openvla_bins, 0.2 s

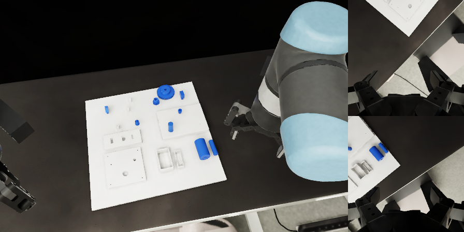R 168 55 553, 0 54 84, 90 37 -24, 85. L -273 120 464, 0 55 84, 79 51 -33, 85. Camera 756, -1 -57 -82

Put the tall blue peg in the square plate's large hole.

100 118 165 127 114 105 255 128 128 128 128 128 128 255
